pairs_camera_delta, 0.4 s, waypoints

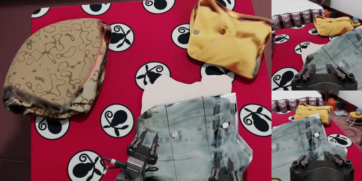R 262 201 1256, 15 -59 79, 98 16 -6, 26. L 50 126 1281, 32 -54 78, 93 35 -14, 27. Camera 1356, 0 -35 -94

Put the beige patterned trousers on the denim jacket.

R: position x=-56 y=-70 z=-15 rotation rx=+2.1 ry=-2.1 rz=-5.4 grip=+16 | L: position x=-71 y=-38 z=-30 rotation rx=+2.4 ry=-0.7 rz=-4.6 grip=+19
